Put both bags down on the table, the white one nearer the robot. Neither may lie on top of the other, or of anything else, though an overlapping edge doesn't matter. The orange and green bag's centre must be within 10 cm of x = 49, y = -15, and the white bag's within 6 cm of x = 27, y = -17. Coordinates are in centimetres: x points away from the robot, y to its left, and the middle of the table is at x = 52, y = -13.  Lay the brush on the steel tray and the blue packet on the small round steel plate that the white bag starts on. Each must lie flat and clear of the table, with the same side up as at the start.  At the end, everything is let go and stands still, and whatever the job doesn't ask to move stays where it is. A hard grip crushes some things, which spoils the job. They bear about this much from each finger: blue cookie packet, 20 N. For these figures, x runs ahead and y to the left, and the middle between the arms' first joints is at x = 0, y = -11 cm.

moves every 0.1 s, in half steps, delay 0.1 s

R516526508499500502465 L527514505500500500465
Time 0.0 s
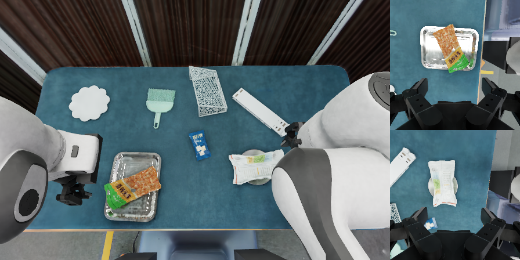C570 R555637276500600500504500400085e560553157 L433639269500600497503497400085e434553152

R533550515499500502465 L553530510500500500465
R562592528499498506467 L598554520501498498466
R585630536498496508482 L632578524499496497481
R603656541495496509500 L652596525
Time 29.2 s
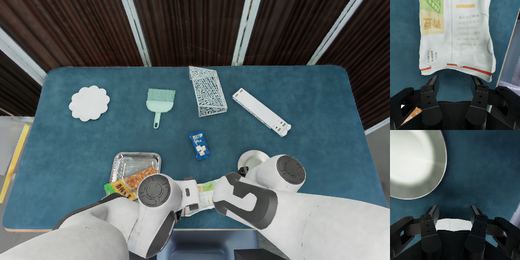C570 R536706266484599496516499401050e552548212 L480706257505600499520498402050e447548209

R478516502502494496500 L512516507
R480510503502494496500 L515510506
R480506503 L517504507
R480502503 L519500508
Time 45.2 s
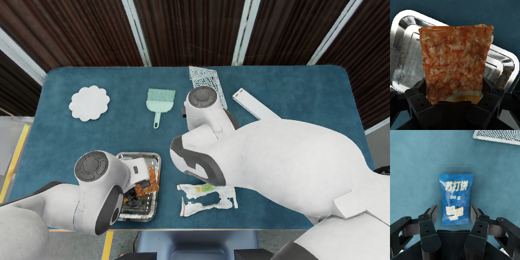C570 R503699310501600499595499532054e541558234 L443700270500600500535500406080e434546203

R506510505500500500520
R508522506500500500519
R510530507502500501507
R509538509
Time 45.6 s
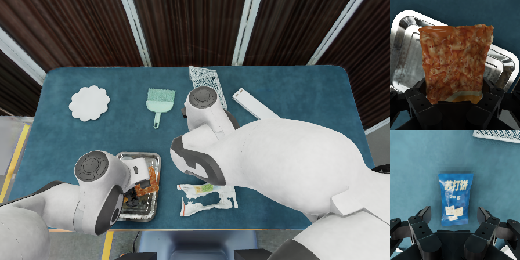C570 R503701310501600499595499532074e541559235 L443700270500600500535500406080e434546203

R506542510
R504540509
R504536509
R503528511
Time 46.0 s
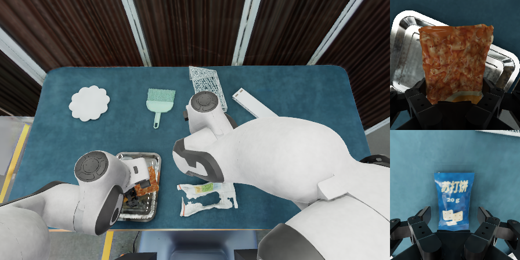C570 R504706310501600499595500531074e540561238 L443700270500600500535500406080e434546203

R502520513
R502512513
R503508511
R503504511
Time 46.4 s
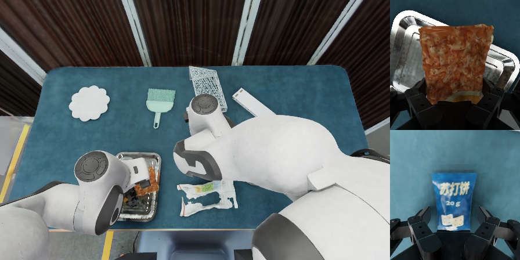C570 R504709310501600498595500531074e539563240 L443700270500600500535500406080e434546203

R503504511
R503502511
R503502511
R504502509
R504502509
R505502507
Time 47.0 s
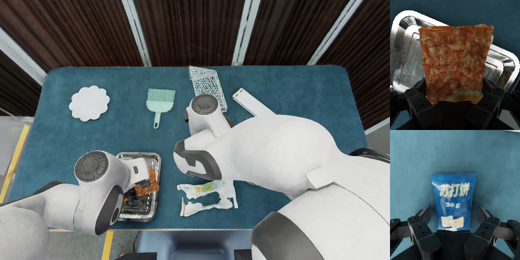C570 R504710311500600499595500531074e539564241 L443700270500600500535500406080e434546203

R504502505
hold
hold
hold
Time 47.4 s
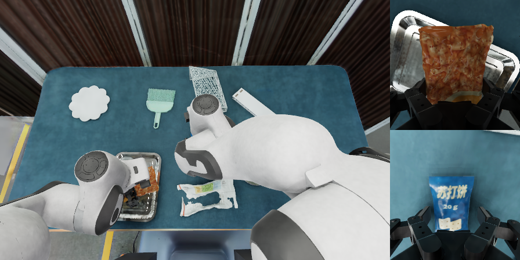C570 R504710312501600500595499532074e539564241 L443700270500600500535500406080e434546203

hold
R498498499500502500480
R498498499500502500480
R498498499500502500481
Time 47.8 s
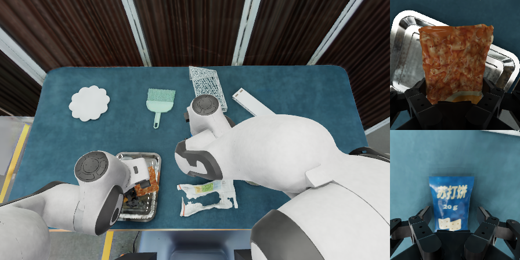C570 R504710312501600500595499532058e539564241 L443700270500600500535500406080e434546203

hold
hold
hold
hold
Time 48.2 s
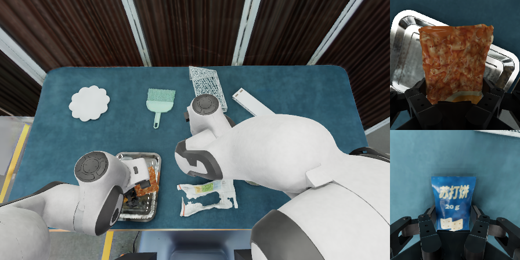C570 R504710312501600500595499532054e539564241 L443700270500600500535500406080e434546203

hold
hold
hold
hold
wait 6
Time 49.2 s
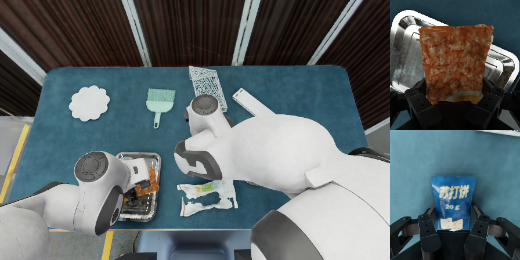C570 R504710312501600500595499532054e539564241 L443700270500600500535500406080e434546203

R501496498
R501490498
R501482498
R501472498
R503464499
R503458499
R504462497
R505468496
R505476496
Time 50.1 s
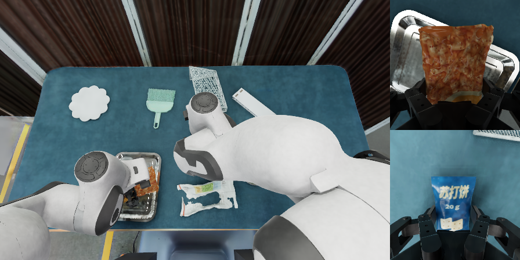C570 R504707312501600501595499532054e540563239 L443700270500600500535500406080e434546203

R505482494
R505484494
R505484494
R505486494
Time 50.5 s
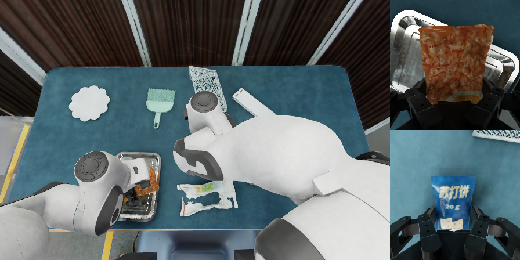C570 R504706312501600500595499532054e540562239 L443700270500600500535500406080e434546203

R505488496
R503492495
R503498495
R503502495
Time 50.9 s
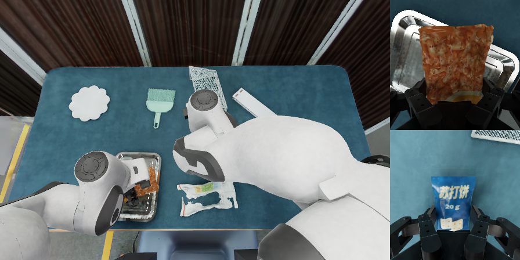C570 R504704312501600500595499532054e541561238 L443700270500600500535500406080e434546203

R502504496
R500502500
hold
R498500504
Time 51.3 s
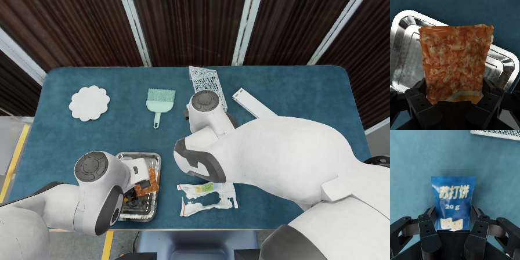C570 R504704311501600500595499531054e541561237 L443700270500600500535500406080e434546203

R498500504
R498500504
R498500504
R498500504
R498500504
R498500504
R498500504
R498500504
R498500504
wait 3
R511492497 L508492506
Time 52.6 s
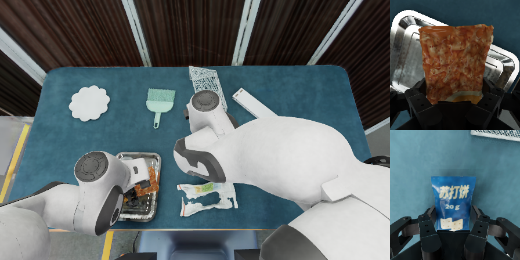C570 R504704311501600500595499531054e541561237 L443700270500600500535500406080e434546203

R523484492 L515484510
R547474479 L533476527
R570468465 L549470539
R595470448 L571470558
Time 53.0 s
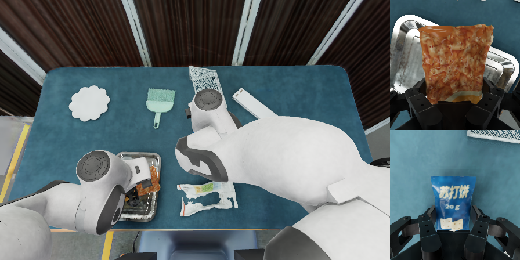C570 R508702311500600500595500532054e543559235 L446699272500600501533501406080e435546203

R609474438 L590476570
R617482433 L605486580497496501490
R618488431 L608500586496494503490
R618492431 L608512591494494503490
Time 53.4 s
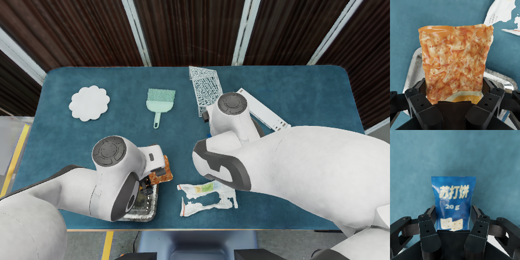C570 R522700305500600500595500532054e548555230 L457694280502600503533502406080e437547204

R617492433 L607522592493494505490
R615492436 L606526594493494505490
R612492437 L605526596493494505490
R606504440 L608524595493494505490
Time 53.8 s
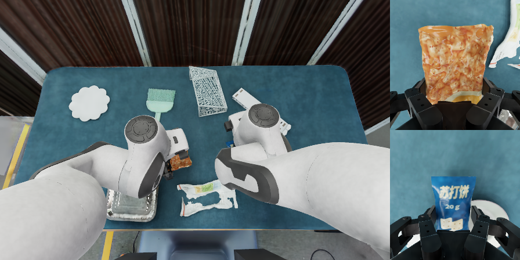C570 R539699297501600499595500532054e554551223 L473694292502600502534501406080e445550213

R599514441 L607522597495492504490
R569530455 L607522597495492504490
R542542468 L608526595495492504490
R517542480 L594548583495494504490
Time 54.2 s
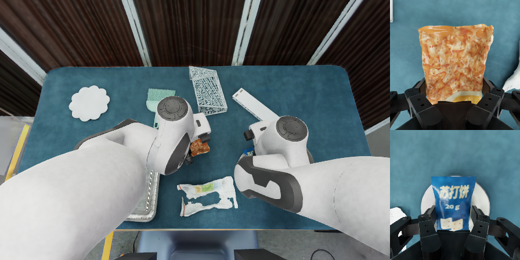C570 R554702290501600500595499531054e557550221 L491695306502600502535501406080e454556225

R506544489 L579570573495494504490
R501538494 L550586551495494504490
R502530496 L525592534495494504490
R501522498 L510576523497494505490
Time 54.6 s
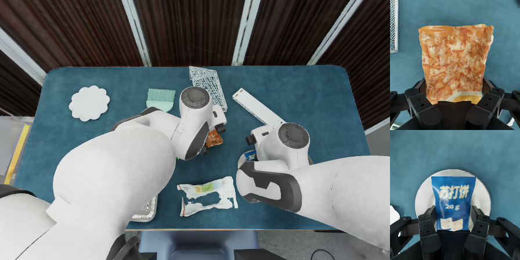C570 R554705289500600501595499531054e558551223 L500703312502600500535500406080e460563233

R502516501 L506558519
R502512501 L507532517
R502512501 L507512517
R502512501 L508502515
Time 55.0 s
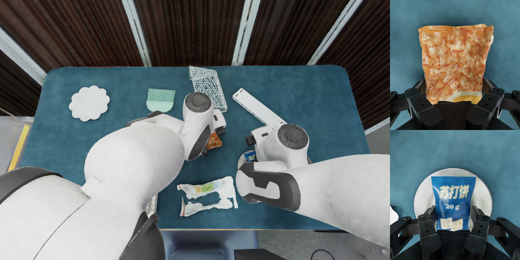C570 R554706289500600501595499531054e557551224 L500711313500600499536499407080e463568238

R502512501 L508500515
R501508503 L507502513
R500504504 L506504510
R499500506 L504504509
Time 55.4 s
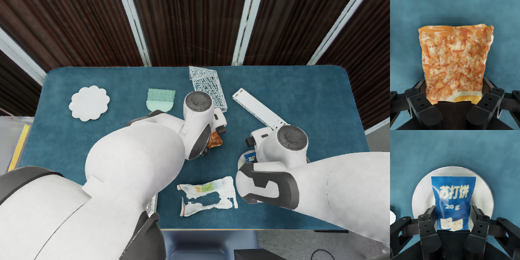C570 R555707288501600500595499531054e557552225 L501711314501600500536499407080e464569238

R498498504 L502506505
L500506504
L497504501
L496502500
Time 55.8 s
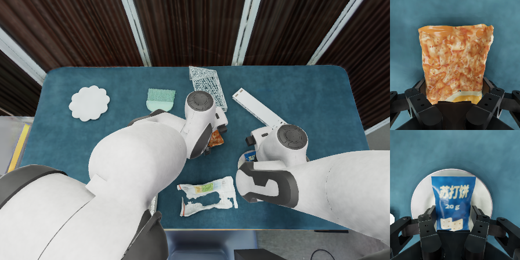C570 R555707289501600500595499532054e557552226 L502712315501600500538499408080e464569239

L496498500
L496496500
L496496500
L498496499
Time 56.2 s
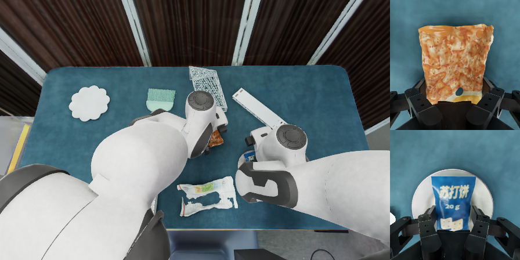C570 R554707289501600500595499532054e557552226 L501712315500600499538500407080e465570239

hold
hold
hold
hold
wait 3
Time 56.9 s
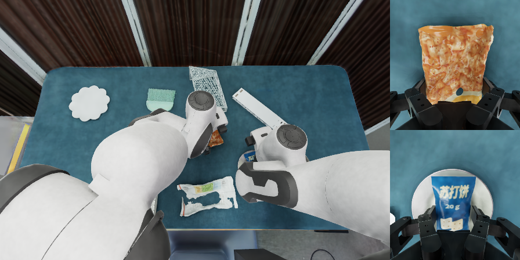C570 R554707289501600500595499532054e557552226 L501712315500600500538500407080e465570239

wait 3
R500498500498500499514 L498498499501500498514
R500498500500500500514 L498498499500500500505
R499498502500500500513 L498498499500500500505
hold
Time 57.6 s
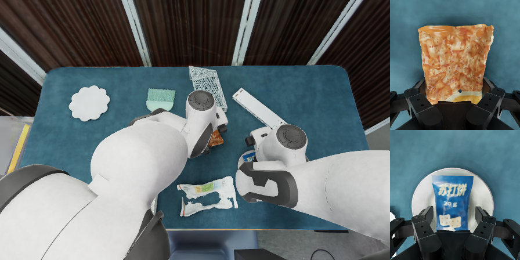C570 R554708289501600500595499532068e557552226 L501711315500600500538500407085e465570239

hold
L497502496
L497502496
L497502496
L497502496
L497502496
hold
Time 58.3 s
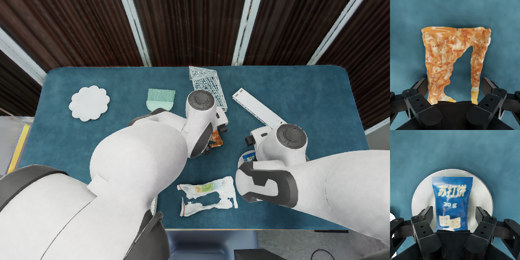C570 R554707289501600500595499532068e557552225 L501711315500600499538500407085e464569238

R499476497 L498472499
R500452500 L499442502
R500410500500500500517 L479406514500478500465
R500376500502500501517 L457382525497458501465
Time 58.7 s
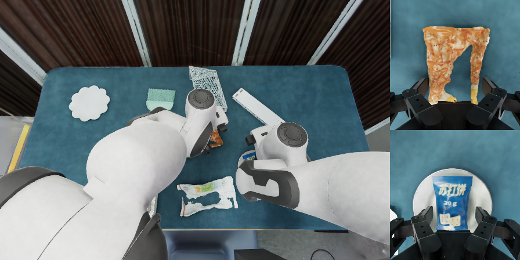C570 R554705289501600499595500532069e557551222 L501708315499600499539500408085e463568237

R499372497503500499516 L429400540496440503466
R500380496 L414430552496432503481
R500422491 L413470558495428502500
R501462489 L418498561493426501500
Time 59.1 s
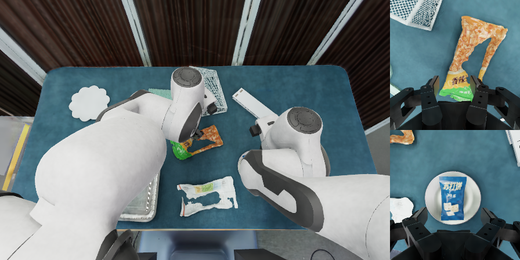C570 R554685290501600499595500531085e559546206 L487692321497600498568501426050e458562232

R501494489 L425512565493426501500
R502512488 L429516571494426499500
R500516487 L426520581494424499500
R500514491 L423522586494424499500
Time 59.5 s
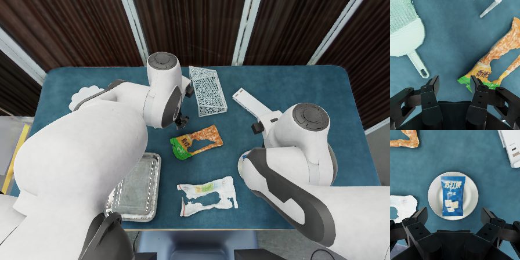C570 R554683290501600499595500531085e559545201 L473691327496600494588501453050e455563234

R501508498 L422526588494434499500
R502504505 L428532586495444497500
R503502508 L457544570497464496500
R503502506 L481556553497478496500
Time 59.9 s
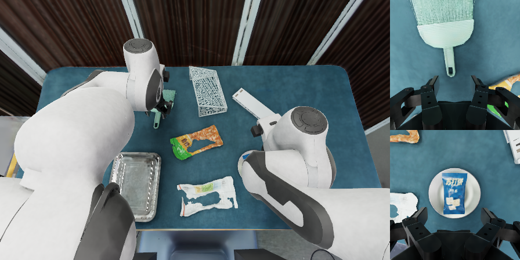C570 R554684288501600499595500531085e559545201 L458692336497600491599502485050e454567241

R504502505 L506548535498490495500
R504504502 L520536526498496495500
R504502502 L525522525501498494500
L524514524501498494500
